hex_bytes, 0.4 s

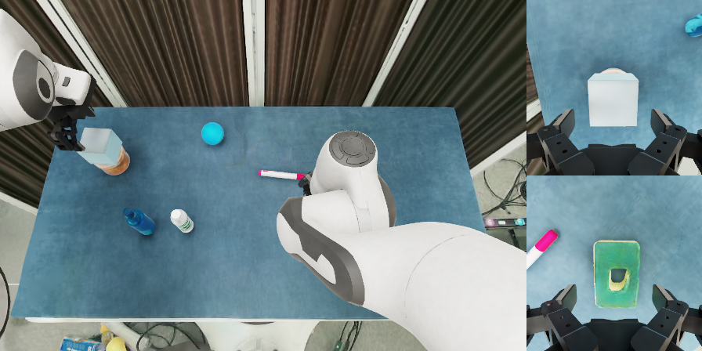R 125 787 233, 0 100 0, 64 0 -77, 85. L -429 697 402, 0 100 -1, -8 -1 -100, 85. Camera 877, -1 93 38, 100 2 0

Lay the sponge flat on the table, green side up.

7FD803A4A800800800003800800800800800800000
